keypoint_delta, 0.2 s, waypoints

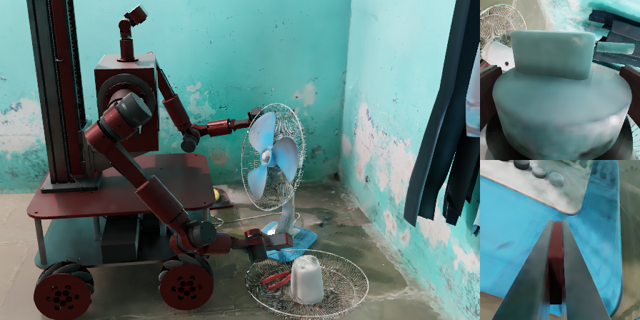R 150 1007 1770, 37 59 72, 93 -29 -24, 0. L 208 702 1945, 39 18 -90, 34 -94 -4, 76. Camera 1051, 0 34 94, 100 0 0

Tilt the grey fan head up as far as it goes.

R498503499500502498500502498 L503502503487538503513458497
